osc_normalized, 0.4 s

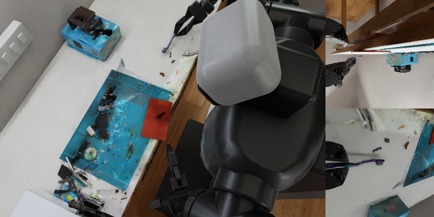R 362 -466 38, 48 57 -66, 85 -14 50, 10. L 184 45 8, 63 -78 -1, -1 -2 100, 35. Camera 125 238 959, 15 -33 -93, -92 -40 0

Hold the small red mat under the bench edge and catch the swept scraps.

[0.010, -0.001, 0.004, -0.043, -0.032, 0.101, 1.00, 0.002, -0.008, -0.039, -0.034, 0.019, 0.036, 0.22]
